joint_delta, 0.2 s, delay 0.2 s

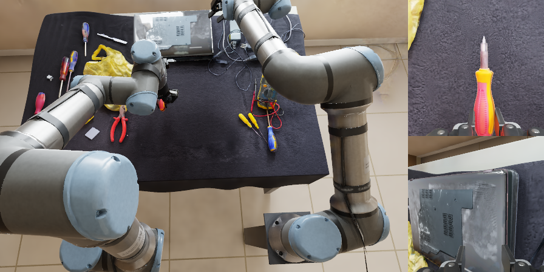R joints -78 -146 -50 -60 128 14, 850 -91 115, 5 65 -76, 5 -76 -64, 45. L joints -95 -103 -116 -50 90 -6, 485 125 66, 0 0 -100, 0 -100 0, 24. Camera 23 -15 953, 35 -1 -94, -4 -100 0

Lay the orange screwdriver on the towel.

R500500500500500500501 L500481491525499502476
